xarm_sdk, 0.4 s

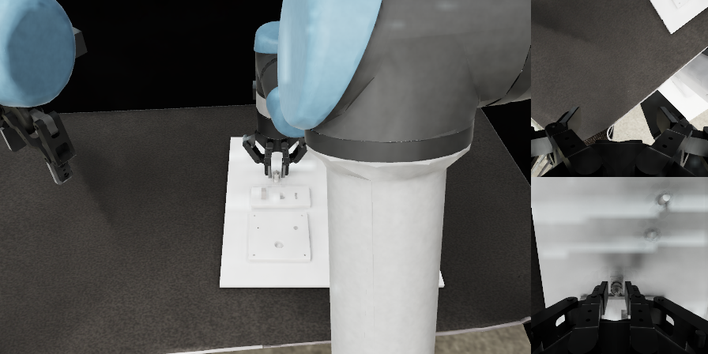R 554 -64 45, 0 0 -100, -7 -100 0, 21. L 326 254 311, 1 2 -100, -66 -75 -2, 85. Camera -117 6 717, 69 -5 -72, -7 -100 0
right.set_servo_cartesian([554.1, -63.8, 45.4, 179.7, 0.1, -4.0])
right.set_gripper_position(206)
left.set_servo_cartesian([325.9, 253.8, 310.7, -179.0, 0.3, -41.2])
left.set_gripper_position(850)

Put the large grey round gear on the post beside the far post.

right.set_servo_cartesian([553.3, -63.7, 55.6, 179.9, 0.1, -4.0])
right.set_gripper_position(251)
